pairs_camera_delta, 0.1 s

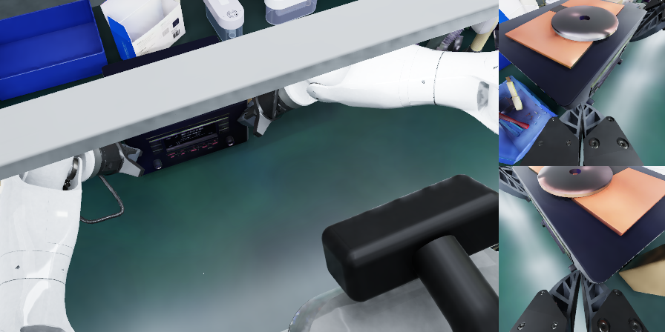R -11 -97 1027, -60 27 75, 24 -83 50, 0. L -231 -27 979, 33 -9 94, 86 44 -26, 0. Camera 951, 0 -49 -87

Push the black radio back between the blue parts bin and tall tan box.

R: position x=-6 y=-18 z=-4 rotation rx=+1.6 ry=-0.7 rz=+1.0 | L: position x=-3 y=-11 z=-2 rotation rx=+0.9 ry=-0.3 rz=+0.1 grip=+1
